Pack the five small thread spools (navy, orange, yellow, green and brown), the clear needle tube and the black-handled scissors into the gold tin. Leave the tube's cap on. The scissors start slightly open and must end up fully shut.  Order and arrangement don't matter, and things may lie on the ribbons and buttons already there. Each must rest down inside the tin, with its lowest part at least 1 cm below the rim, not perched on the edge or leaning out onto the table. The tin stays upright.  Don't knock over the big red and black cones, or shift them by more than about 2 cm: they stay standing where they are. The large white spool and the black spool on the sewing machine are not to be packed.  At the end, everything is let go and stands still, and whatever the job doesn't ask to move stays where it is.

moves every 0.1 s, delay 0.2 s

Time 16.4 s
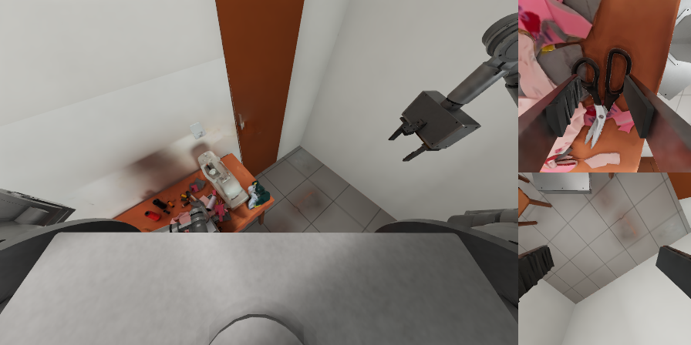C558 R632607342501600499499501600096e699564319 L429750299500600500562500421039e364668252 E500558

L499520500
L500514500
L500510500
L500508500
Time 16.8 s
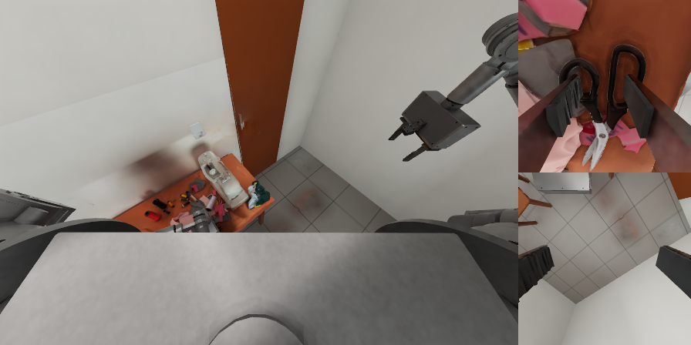C558 R632607342501600499499501600096e699564319 L428759299500600500562500421039e364668253 E500558

L500505500500500500491
L500502500500500500491
L500500500500500500482
L500499500500500500482
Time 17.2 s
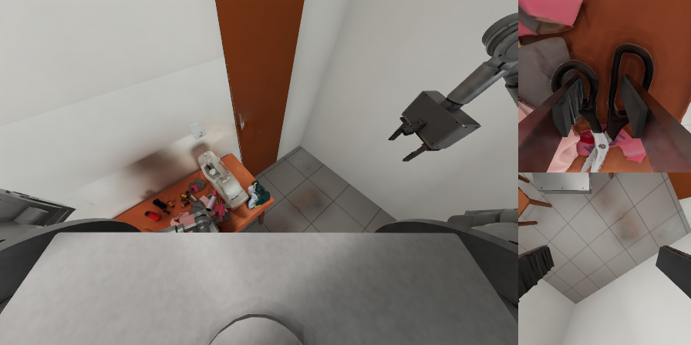C558 R632607342501600499499501600096e699564319 L428761299500600500562500421032e364668253 E500558

L500499500500500500485
L500500501500500500487
L500500500500500500488
L500499500500500500492
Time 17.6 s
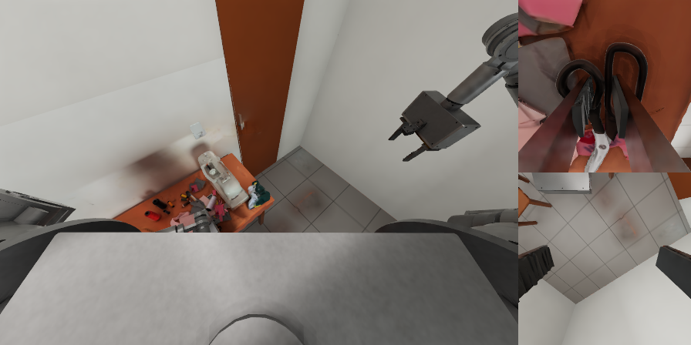C558 R632607342501600499499501600096e699564319 L428761299500600499562500421017e364668253 E500558

L500500500500500500492
L500500500500500500492
hold
hold
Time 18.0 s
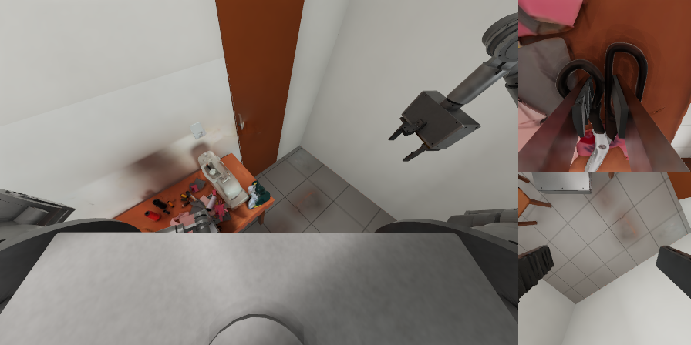C558 R632607342501600499499501600096e699564319 L428761299500600500562500421017e364668253 E500558

L500485500
L500470500
L491457497
L483449494
L464465488501495500490
L449483483501491500490
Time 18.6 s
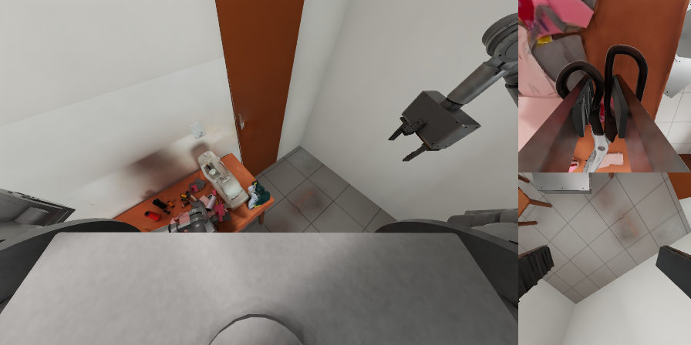C558 R632607342501600499499501600096e700564319 L422742297500600500563500422017e356666248 E500558

L442494479500491501490
L441500479499492501490
L440501479499492500490
L440501479500492500490
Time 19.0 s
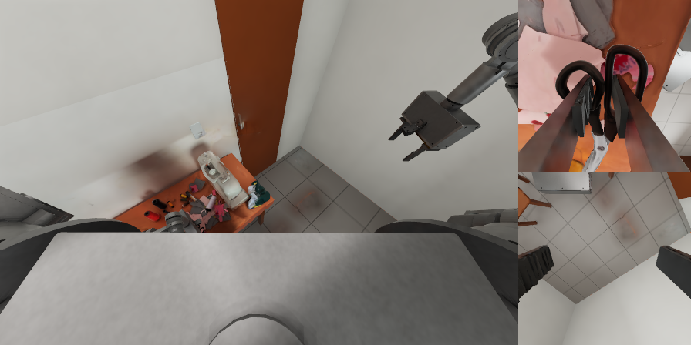C558 R632607342501600499499501600096e699564319 L399739289500600500572500431017e338658236 E500558

L439501478500492501490e459465466
L439501478500492501490e463463467
L440501478500492501490
L440501478499492501490
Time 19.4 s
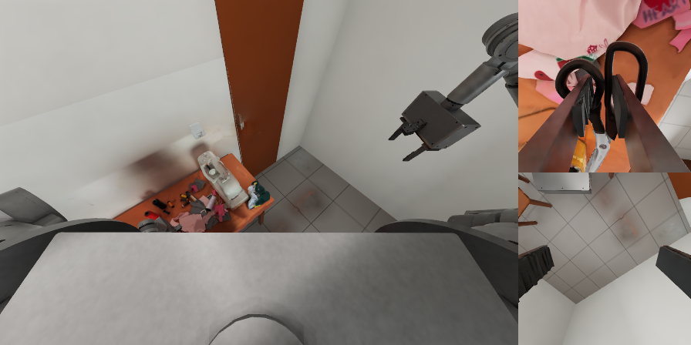C558 R632607342501600499499501600096e699564319 L377740282500600501579500439017e322645225 E500558

L439500478499492500490
L439500478500492500490
L440500478500492501490
L440500478499492501490
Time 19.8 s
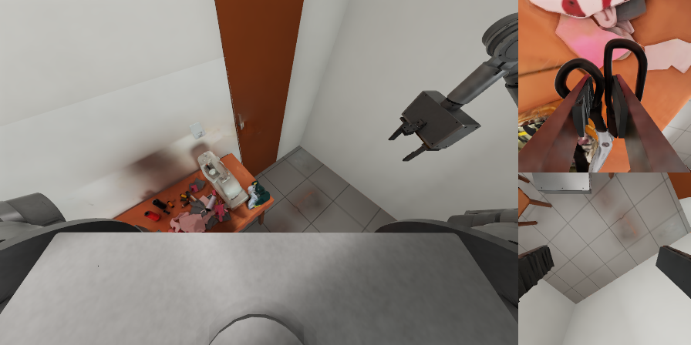C558 R632607342501600499499501600096e699564319 L352740273501600501586500450017e308627216 E500558

L447500481499493501490
L454500483499495501490e491474489
L467500488500496500490e496482491
L478500492500497500490
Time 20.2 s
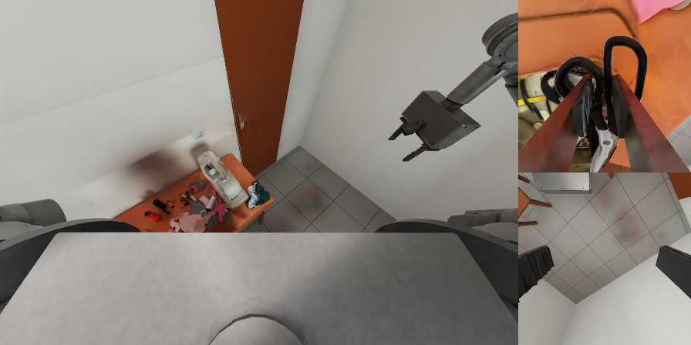C558 R632607342501600499499501600096e699564319 L329740265500600500591500459017e301613210 E500558

L489500495
L497500498
hold
hold
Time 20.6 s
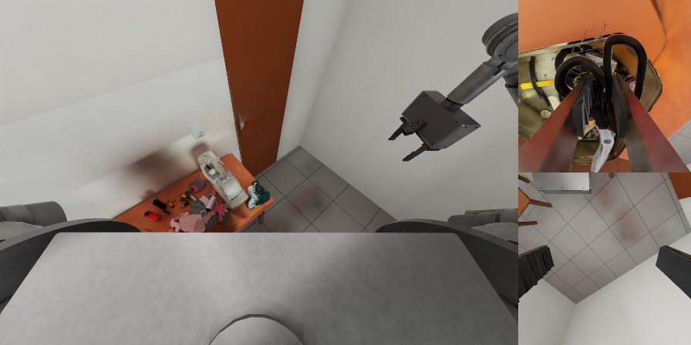C558 R632607342501600499499501600096e699564319 L324741263500600500592500461017e300610209 E500558

hold
L500511497498498501490
L500523494495496502490
L501528497497497501490
L501530501
L501524501
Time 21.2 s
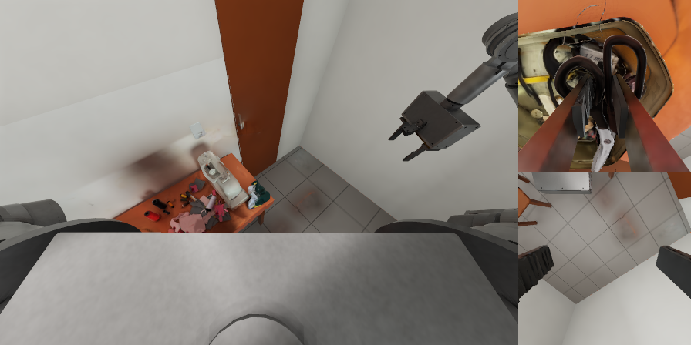C558 R632607342501600499499501600096e699564319 L324749261498600496593500464017e302615210 E500558

L501517501
L500513500
L500511500
L501506500500500500514
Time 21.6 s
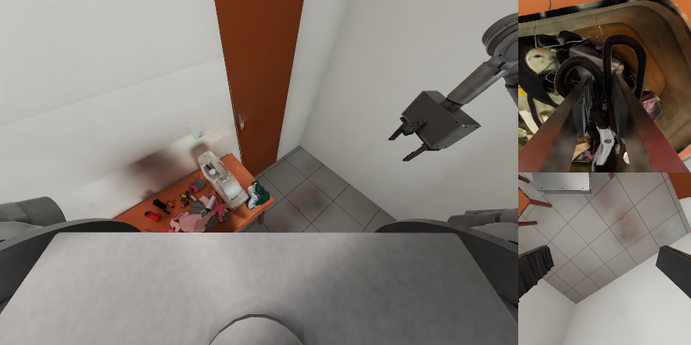C558 R632607342501600499499501600096e699564319 L324757261498600496593500464017e305621212 E500558

hold
L500500500500500500495
L500500500500500500489
L500500500500500500495
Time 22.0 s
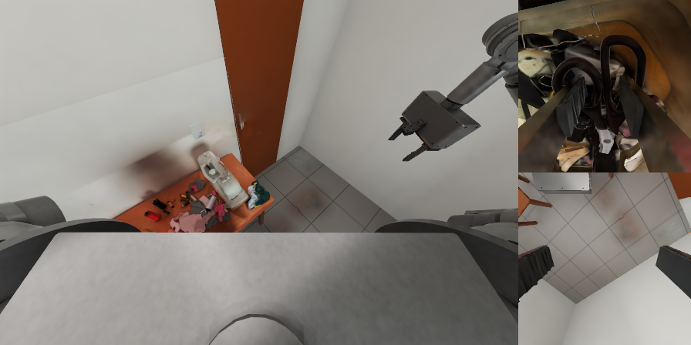C558 R632607342501600499499501600096e699564319 L324759261498600496593500464023e306623212 E500558

hold
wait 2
L500500500500500500505
L500500500500500500505
hold
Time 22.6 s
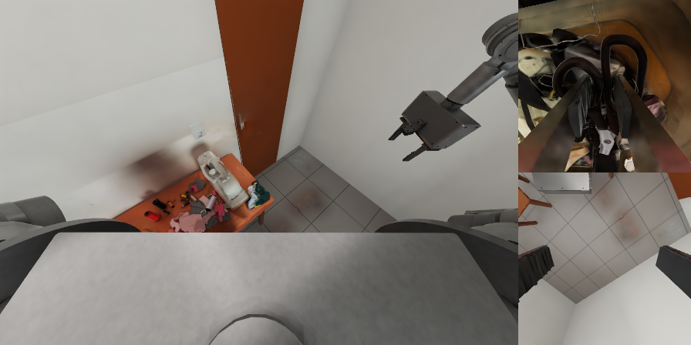C558 R632607342501600499499501600096e699564319 L324759261498600496593500464024e306623212 E500558

hold
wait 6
L500484501
L501469502
L507460514500503500507
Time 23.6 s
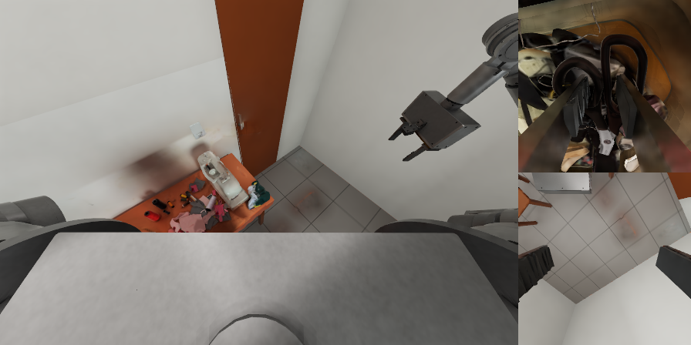C558 R632607342501600499499501600096e699564319 L324756261498600496593500464025e305621213 E500558

L513455526500505500506
L521471541501508499500
L527489552501511499500
L530497558501511500500
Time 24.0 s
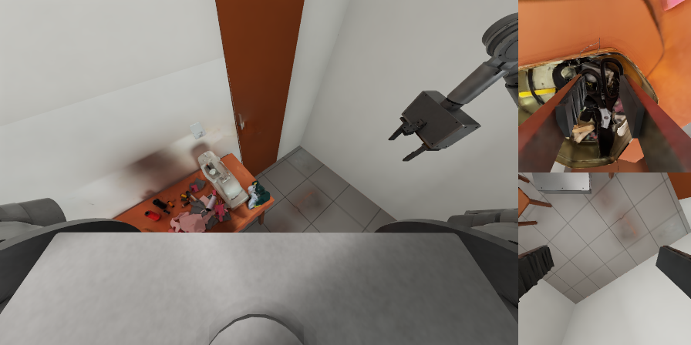C558 R632607342501600499499501600096e699564319 L331740274499600496590500456031e300620220 E500558

L530499559502511499500e511537541
L530500559502511499500e515536541
L530501558501511499500
L530502559502512499500
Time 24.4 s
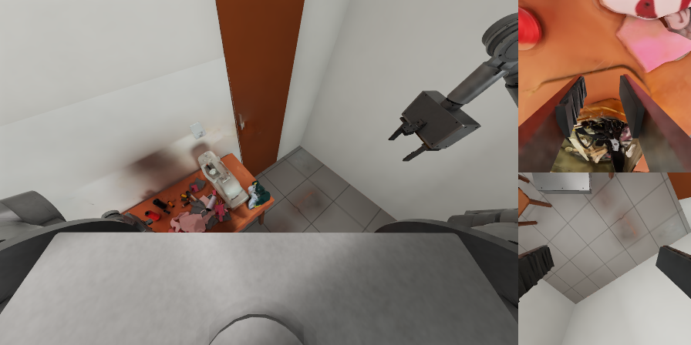C558 R632607342501600499499501600096e699564319 L342740295499600497582500443031e303630236 E500558

L530503559502512499500
L531505557501510499500
L531507557501509499500
L527507551501509499500
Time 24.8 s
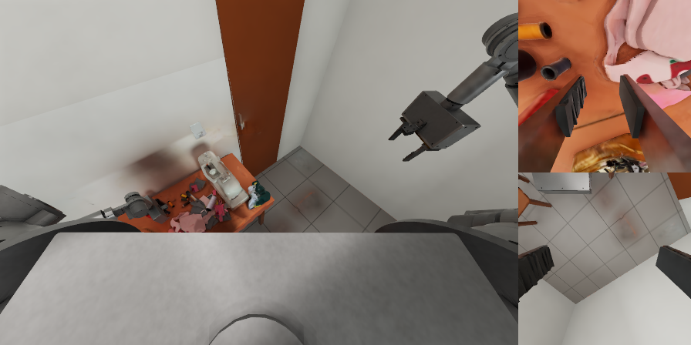C558 R632607342501600499499501600096e699564319 L356743322500600499570499428031e313644258 E500558

L524507545501508499500
L517505532501506500500
L512504521501504500500
L506502510
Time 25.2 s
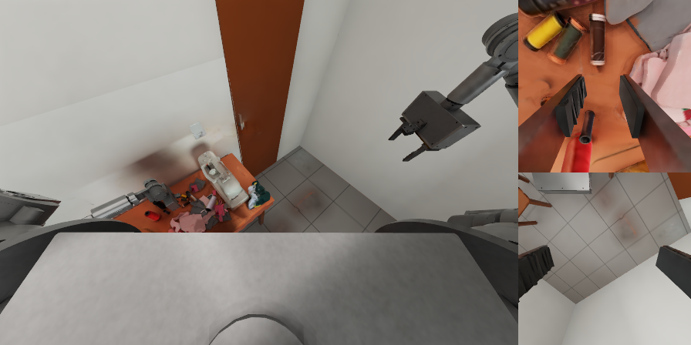C558 R632607342501600499499501600096e699564319 L364745338500600500562500422031e321650270 E500558

L502500503
hold
hold
hold
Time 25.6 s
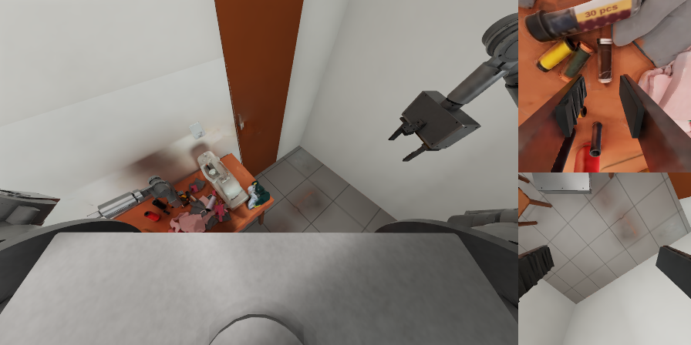C558 R632607342501600499499501600096e699564319 L365746340500600500561500421031e325652273 E500558

L501510499
L501521499500498500500
L501524498
L501524499
L500519499
L500513500
